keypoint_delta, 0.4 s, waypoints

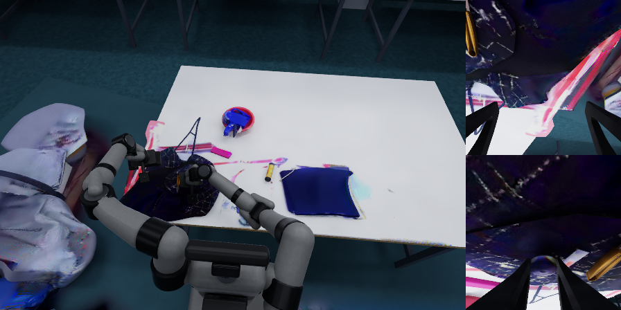R -180 1152 602, -5 93 35, -99 -1 -13, 26. L -371 1044 624, -4 98 19, -98 0 -21, 89. Camera 1204, 1 84 55, 100 -1 0

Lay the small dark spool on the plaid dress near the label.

R500500500522501502477500497 L500500500495500499504501501
